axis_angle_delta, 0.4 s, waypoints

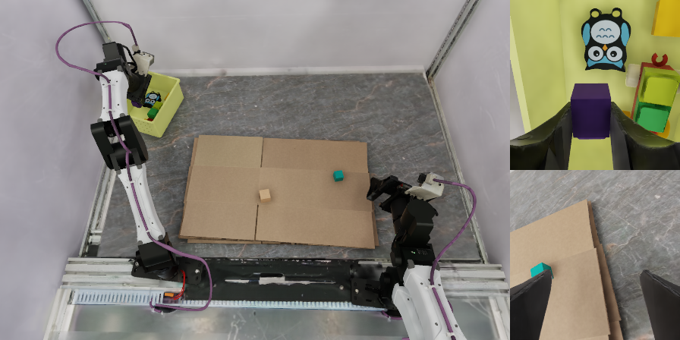R 275 -288 117, 97 -1 -24, -10 -92 -38, 85. L 539 527 83, 51 7 -86, -21 -96 -20, 31. Camera -166 -6 977, 46 10 -88, 13 -99 -4

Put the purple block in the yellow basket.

right position: 0.0 0.0 0.0; rotation: 0.12 -0.98 0.18 0.1
left position: 0.4 0.0 -4.0; rotation: -0.68 0.62 -0.39 2.7; gripper: 0.0
